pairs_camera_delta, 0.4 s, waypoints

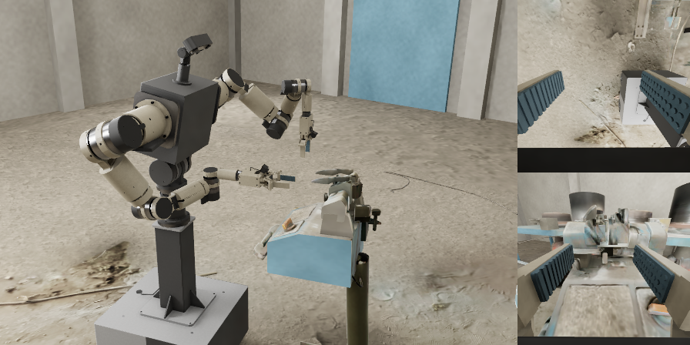R 113 34 1850, 94 11 -33, -35 32 -88, 62. L 208 -80 2364, 0 94 34, -34 32 -88, 76. Camera 1634, 0 -94 -34

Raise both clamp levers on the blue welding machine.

R: position x=+44 y=+4 z=-19 rotation rx=+0.0 ry=+0.0 rz=+0.0 grip=-2
